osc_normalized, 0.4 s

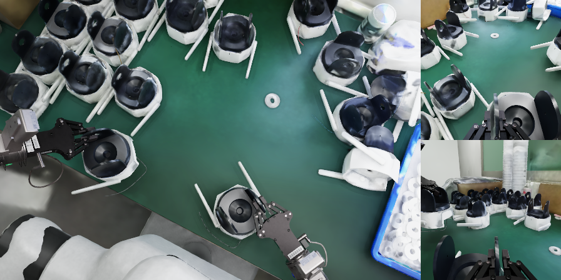R 240 -60 152, 48 88 0, 88 -48 -1, 11. L 202 342 185, 64 -58 -50, -68 -74 -1, 11. Camera 163 23 965, 19 10 -98, 46 -89 0

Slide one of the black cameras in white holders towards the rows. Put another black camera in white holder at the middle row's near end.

[0.040, 0.083, 0.006, -0.005, -0.014, 0.197, 1.00, -0.079, 0.226, -0.025, -0.001, 0.001, 0.287, 1.00]
